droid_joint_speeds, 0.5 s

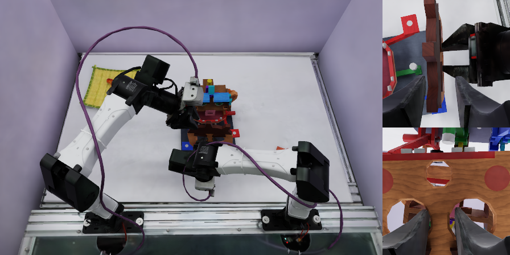R joints 74 101 79 -67 43 -102, 227 -25 160, 65 -18 -74, 13 98 -12, 24. L joints -31 86 90 -58 54 50, 233 27 281, -12 -87 -48, -99 14 -1, 30. Camera -164 54 954, 49 -2 -87, -2 -100 1

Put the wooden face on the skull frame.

[0.02, -0.04, -0.02, 0.08, -0.01, 0.08, 1.00, 0.00, 0.00, 0.00, 0.01, 0.00, 0.00, 0.65]
